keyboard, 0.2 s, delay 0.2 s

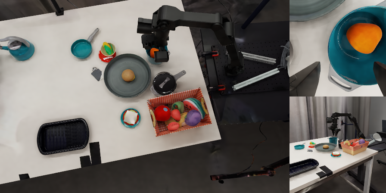R 66 825 451, -3 100 -1, -6 1 100, 55. Camera 954, 0 97 26, 100 0 0

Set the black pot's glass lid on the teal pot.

> d11 r8 s42 k1 q12 j2 z2
